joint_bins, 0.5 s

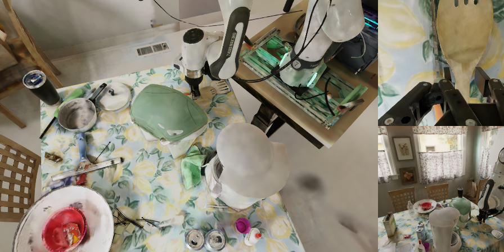R joints -37 30 2 -142 -7 171 0, 370 -246 40, -2 2 -100, 47 88 1, 37. Camera 808 215 962, -30 -34 -89, -76 65 1

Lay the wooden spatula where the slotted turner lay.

90 129 135 130 115 127 80 0
